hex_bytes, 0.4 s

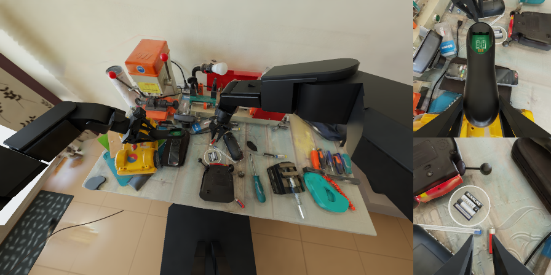R 45 526 292, -30 81 -51, -83 4 56, 22. L -201 435 256, 69 72 7, 10 0 -99, 41. Base. Camera 594, 1 87 49, 100 -1 0

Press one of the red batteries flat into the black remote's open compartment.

7448818058A17EA63FC97800800800800800800B09800800800
